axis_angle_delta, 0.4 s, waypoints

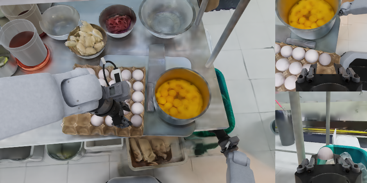R 468 -443 -297, 94 22 -25, 23 -97 0, 42. L 339 -25 131, 4 -35 -93, -99 -10 0, 48. Camera 118 -36 865, 39 -3 -92, -7 -100 0

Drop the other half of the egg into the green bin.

right position: 0.0 0.2 -0.1; rotation: 0.05 0.44 0.89 0.4; gripper: 0.0
left position: 0.0 0.0 0.0; rotation: -0.99 0.15 -0.01 0.1; gripper: 4.7
